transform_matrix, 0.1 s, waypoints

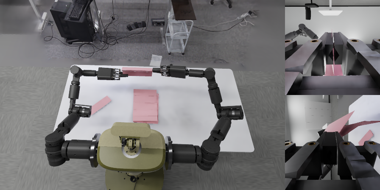R 525 -118 464, 23 94 -26, 0 -27 -96, 0. L 555 84 353, 3 -100 -4, 100 3 0, 1. Camera -142 -41 1379, 46 0 -89, 4 -100 2
right matrix: 0.972 -0.003 0.233 0.525 -0.226 -0.267 0.937 -0.118 0.059 -0.964 -0.261 0.464; gripper: 0.000
left matrix: -0.004 1.000 0.029 0.555 0.042 0.029 -0.999 0.084 -0.999 -0.003 -0.042 0.353; gripper: 0.001

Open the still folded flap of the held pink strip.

right matrix: 0.942 0.207 0.266 0.523 -0.199 -0.294 0.935 -0.117 0.272 -0.933 -0.235 0.463
left matrix: 0.007 1.000 0.021 0.553 0.034 0.021 -0.999 0.081 -0.999 0.008 -0.034 0.358; gripper: 0.000
